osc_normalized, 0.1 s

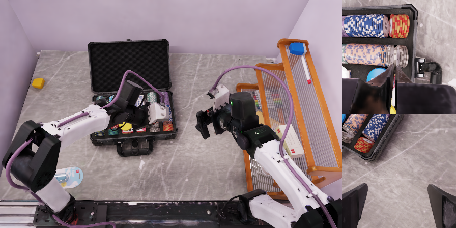R 284 -170 176, 67 48 -57, 58 -81 1, 85. L 301 29 103, 20 -68 -70, -98 -11 -18, 3. Camera -166 1 953, 52 -5 -86, -1 -100 5

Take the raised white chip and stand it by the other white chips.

[0.000, 0.000, 0.000, 0.000, 0.000, 0.000, -0.99, 0.006, -0.001, -0.020, 0.000, 0.000, 0.000, 1.00]
